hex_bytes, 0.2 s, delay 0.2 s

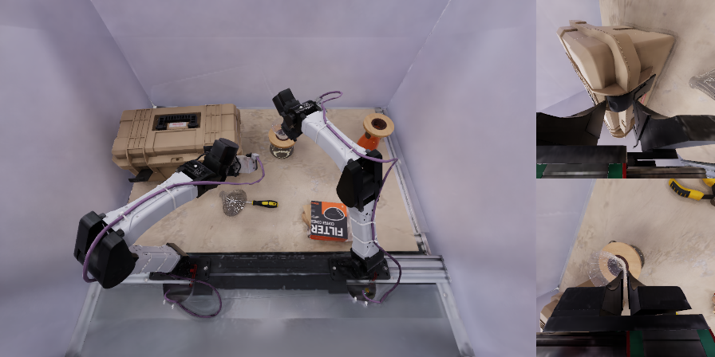R 96 697 586, 24 77 59, 62 35 -70, 5. L -183 662 450, -6 63 77, 7 78 -63, 51. Camera 854, 0 88 48, 100 -1 0

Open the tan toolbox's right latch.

7FE8047FA800800800FFF7E68C17957C87F4800670
